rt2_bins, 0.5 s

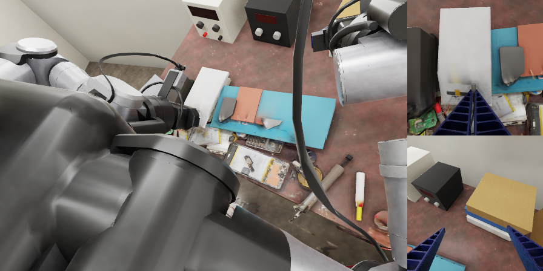R 448 -322 224, 79 21 -57, 27 -96 2, 103. L 278 34 57, 51 -6 -86, -12 -99 0, 6. Camera 16 -334 705, 28 43 -86, 32 -88 -34

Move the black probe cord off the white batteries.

0 128 128 128 128 128 128 0 122 123 144 130 139 113 255
